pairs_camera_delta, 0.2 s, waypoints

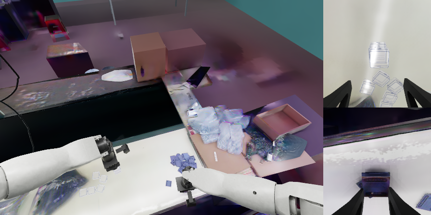R 126 437 877, 0 63 78, -99 11 -8, 31. L -262 297 854, 0 63 78, 48 69 -55, 67. Base. Camera 980, 0 -63 -77

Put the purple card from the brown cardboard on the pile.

R: position x=+1 y=+1 z=+1 rotation rx=-0.5 ry=+0.1 rz=-0.1 grip=+27 | L: position x=+0 y=+0 z=+0 rotation rx=+0.2 ry=-0.4 rz=-0.3 grip=+1 | base forward=+0 left=+0 turn_left=+0.0
